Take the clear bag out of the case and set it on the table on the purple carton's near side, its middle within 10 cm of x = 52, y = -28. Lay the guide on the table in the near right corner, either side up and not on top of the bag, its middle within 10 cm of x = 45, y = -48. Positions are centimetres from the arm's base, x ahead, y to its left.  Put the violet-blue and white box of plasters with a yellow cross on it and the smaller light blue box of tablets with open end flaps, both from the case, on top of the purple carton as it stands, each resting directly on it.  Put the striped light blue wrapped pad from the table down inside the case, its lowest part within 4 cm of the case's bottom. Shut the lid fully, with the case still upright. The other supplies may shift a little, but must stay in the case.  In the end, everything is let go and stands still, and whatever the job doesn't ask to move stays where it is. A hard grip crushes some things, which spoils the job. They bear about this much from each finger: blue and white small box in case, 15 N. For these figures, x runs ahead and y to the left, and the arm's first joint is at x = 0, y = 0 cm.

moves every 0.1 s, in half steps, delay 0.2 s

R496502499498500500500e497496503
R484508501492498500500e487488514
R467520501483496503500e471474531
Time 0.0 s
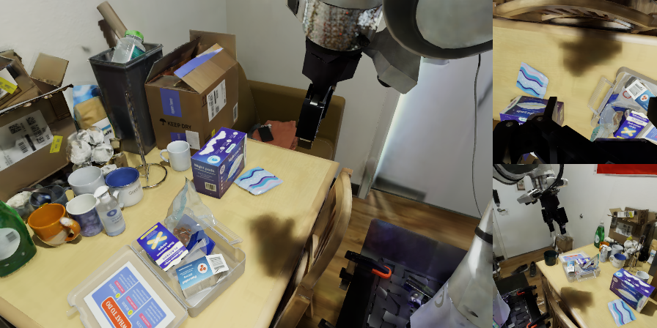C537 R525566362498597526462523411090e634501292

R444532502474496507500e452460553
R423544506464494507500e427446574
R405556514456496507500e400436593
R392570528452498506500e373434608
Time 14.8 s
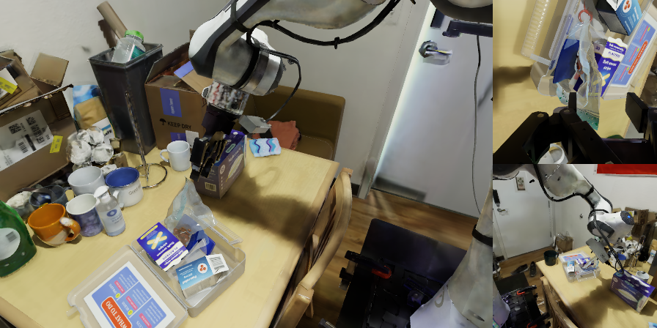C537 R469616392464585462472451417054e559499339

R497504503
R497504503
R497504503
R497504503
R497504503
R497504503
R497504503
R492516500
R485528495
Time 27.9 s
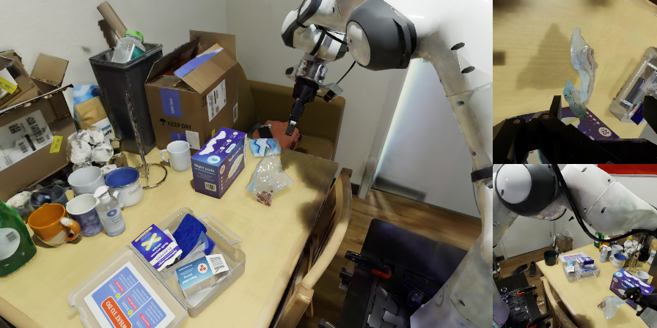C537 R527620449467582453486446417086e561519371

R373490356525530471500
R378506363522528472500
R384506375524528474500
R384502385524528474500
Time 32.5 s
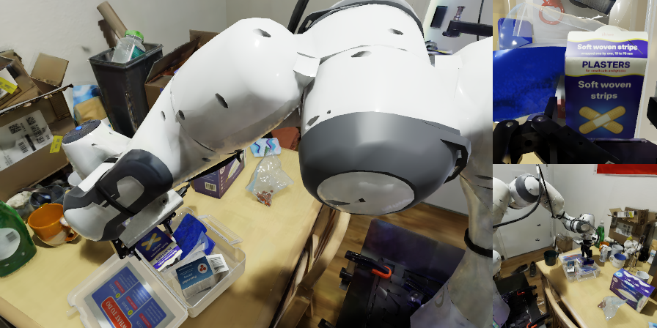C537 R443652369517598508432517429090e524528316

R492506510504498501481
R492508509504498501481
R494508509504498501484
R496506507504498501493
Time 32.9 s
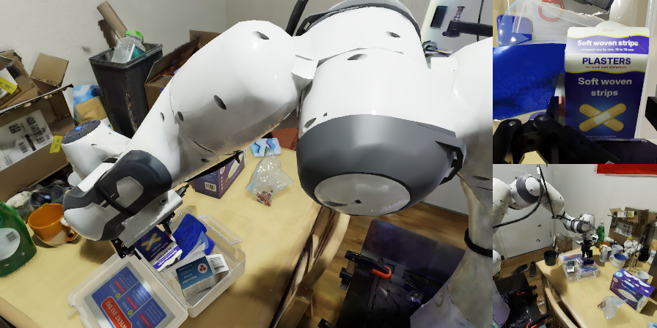C537 R442652370517598508432517429082e524528316

R496504507
R496504507
R496502507
R497502505
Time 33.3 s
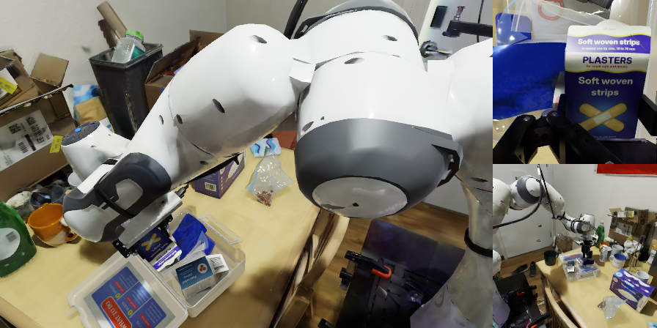C537 R442653370517598508432518429071e523529316

R499502504
hold
hold
hold
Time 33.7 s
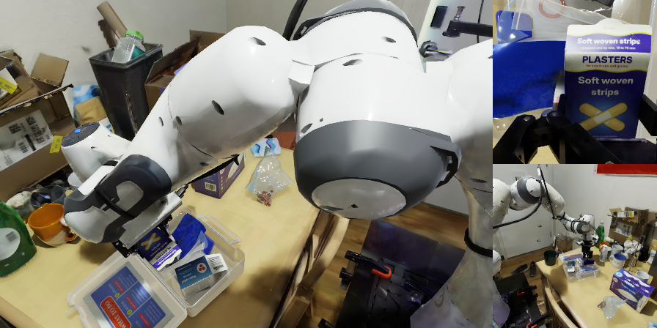C537 R441653371516598510433518428071e523529316

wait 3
R504494499
R509490498
R513482497
R519474498
R523460499
R527446500
R529438496
R530436492
R531448488
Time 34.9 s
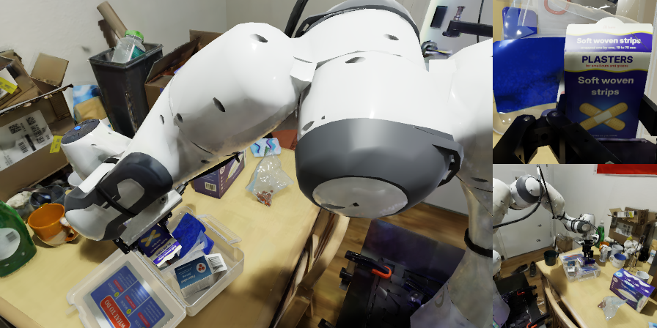C537 R441651372516598511433519428071e524528316

R532462484495500497500
R533474480495500495500
R533482480495500495500
R531482480495500495500
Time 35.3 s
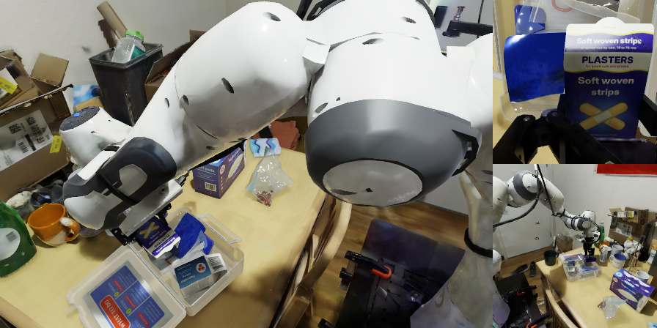C537 R441646374514598512432518429071e526525316

R530482482495500495500
R524482485
R517484489
R510490494
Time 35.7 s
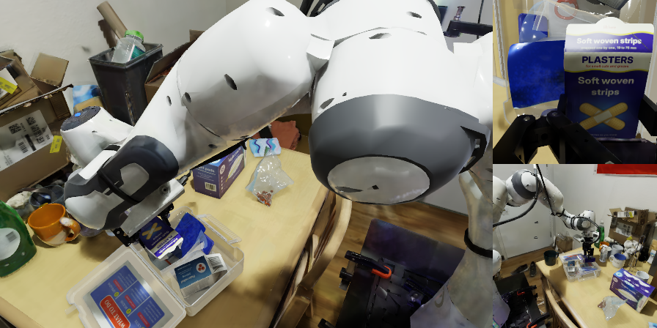C537 R444645372516598511433519429071e526524315

R504498499
hold
R497504503
R495504503
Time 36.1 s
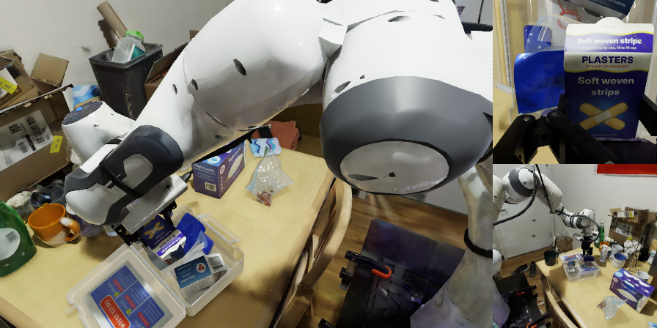C537 R446643371516598509432518429071e528521315

R495504503
R495504503
R495504503
R495504503
R495504503
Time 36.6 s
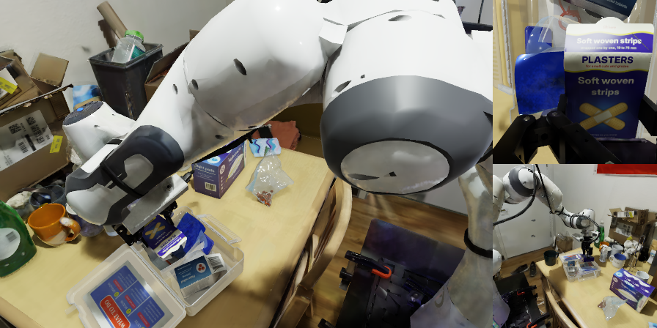C537 R446643371517598509433518428071e528521315

R495504503
R495490503
R493476503
R496442507
R498412510
R513386535497494505500
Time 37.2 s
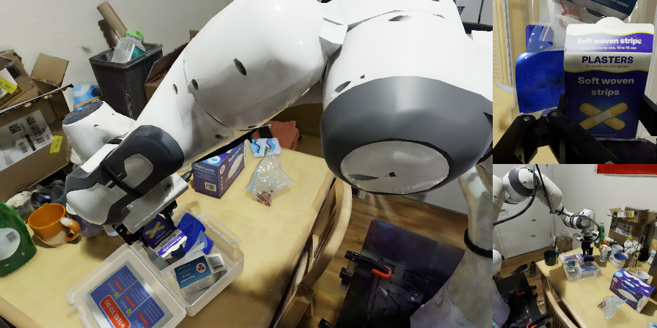C537 R446642371516598510433519428071e529521315

R526370561494490509500
R545378596493484513500
R561394617491480514500
R571426634489480514500
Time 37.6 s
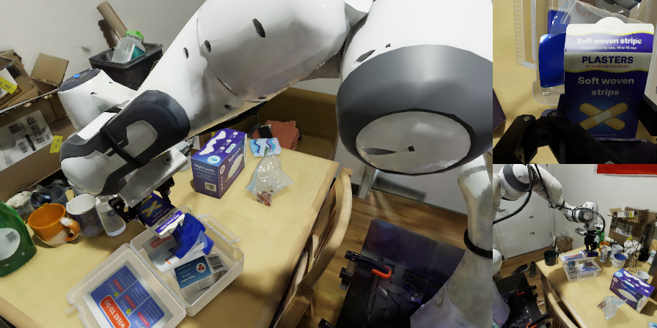C537 R445628379513598512435518426071e532516316

R572450642490478516500
R567476645492480517500
R561494644492480519500
R554506640492482519500
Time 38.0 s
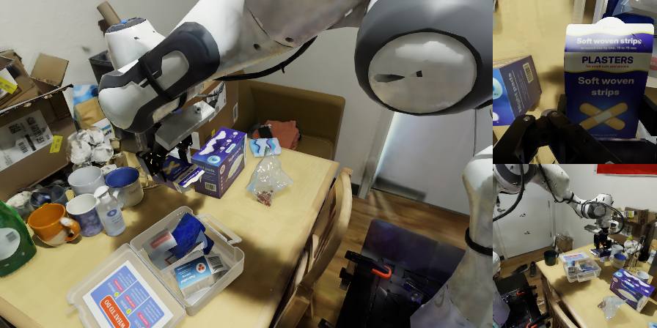C537 R455616402507599511443513419071e539510325

R547510641491482521500
R540510639492482519500
R533510640494482519500
R516524618495486515500
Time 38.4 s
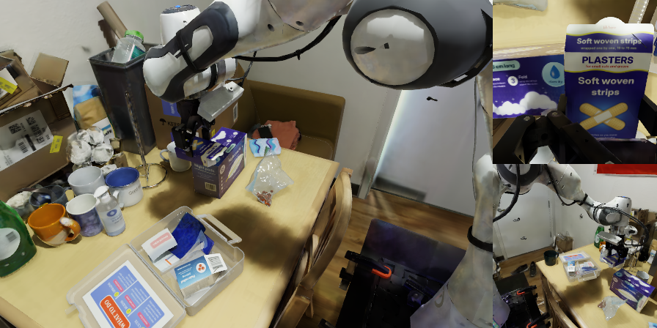C537 R467616425500600508450507414071e542510335

R502540595497490514500
R486558554498494510500
R476570528498496508500
R469560512498498508500
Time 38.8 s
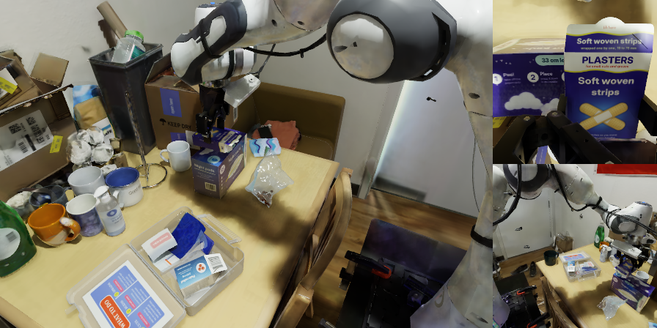C537 R475619442494600505456502410071e542513345

R470548508499500506500
R476526509500500508500
R479510512500500508500
R481502510500502508500
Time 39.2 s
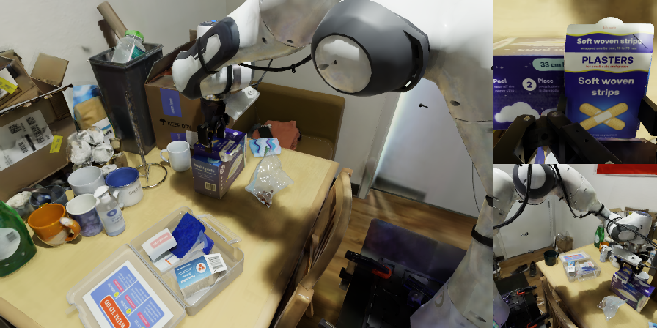C537 R474628443494600505458502409071e539517347

R482500508498502508500
R482500508498502508519
R482500508498502508519
R486502507499502506517
